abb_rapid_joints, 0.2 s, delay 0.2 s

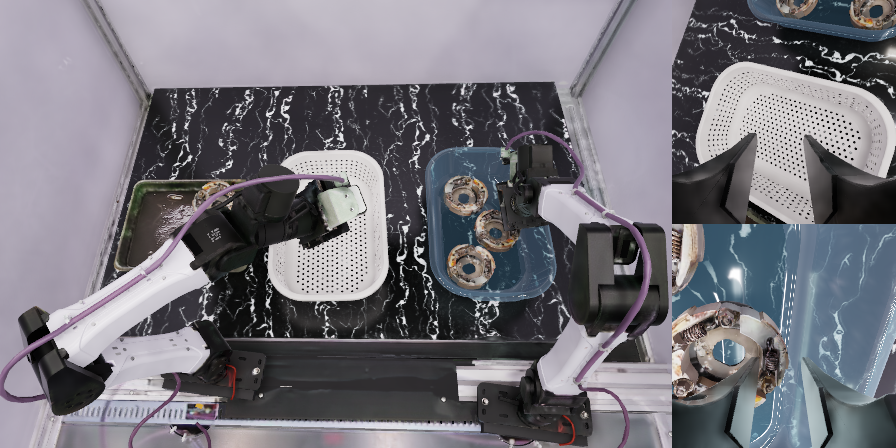R joints 6 104 63 -24 6 -9, 379 -288 43, 44 -7 -90, 19 -97 17, 37. L joints -44 58 57 -28 4 27, 238 85 263, 58 -65 -50, -81 -45 -37, 41. Camera -161 -2 973, 47 10 -88, 13 -99 -4
T_ROB_R: MoveAbsJ [5.9,103.7,63.0,-24.2,6.4,-8.8], vmax, fine, tool0;
T_ROB_R: g_MoveTo 36.6;
T_ROB_L: MoveAbsJ [-44.1,58.4,56.7,-28.3,3.7,27.5], vmax, fine, tool0;
T_ROB_L: g_MoveTo 40.7;

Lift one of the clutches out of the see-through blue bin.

T_ROB_R: MoveAbsJ [6.3,106.1,62.1,-21.1,6.1,-9.3], vmax, fine, tool0;
T_ROB_R: g_MoveTo 36.1;
T_ROB_L: g_MoveTo 41.4;
